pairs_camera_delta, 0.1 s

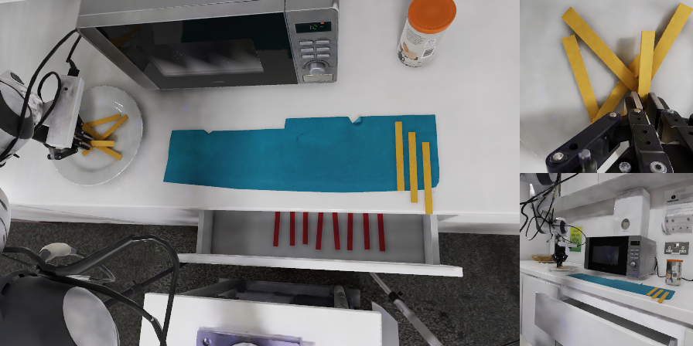R -398 -71 811, 23 23 95, -9 97 -21, 12. Camera 714, -20 -21 -96

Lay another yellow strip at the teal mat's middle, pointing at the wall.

position x=+50 y=+0 z=-43 rotation rx=+3.2 ry=+2.4 rz=+13.8 grip=-11
